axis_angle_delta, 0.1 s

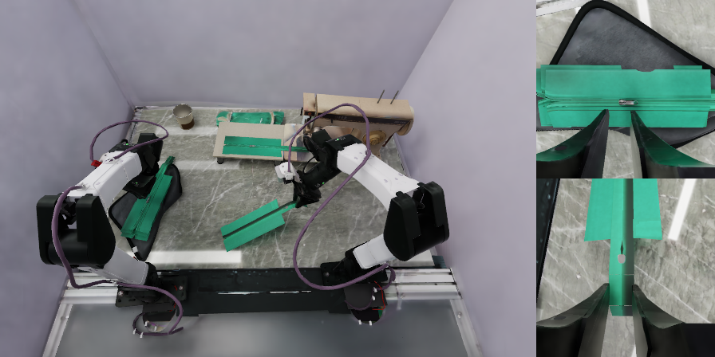R 204 -139 138, -20 68 -70, 98 19 -10, 24. L 290 354 107, 13 63 -77, 96 -27 -6, 24. Camera -134 -8 861, 51 -7 -86, -9 -100 2

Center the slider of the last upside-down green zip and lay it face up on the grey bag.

right position: -1.7 1.6 3.5; rotation: -0.40 0.70 -0.59 21.9; gripper: 0.0
left position: 0.0 0.0 0.0; rotation: -0.97 0.20 -0.14 0.2
